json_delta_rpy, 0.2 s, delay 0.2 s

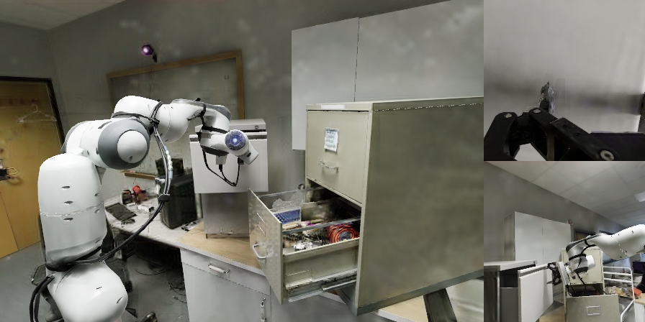R 758 58 574, 83 48 -28, 24 14 96, 88. Camera -173 -562 784, 81 54 -23, 55 -84 -5

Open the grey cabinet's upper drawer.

{"arm": {"position": {"x": -12.1, "y": -6.8, "z": -4.4}, "rotation": {"roll": -0.3, "pitch": 0.3, "yaw": -0.1}}}
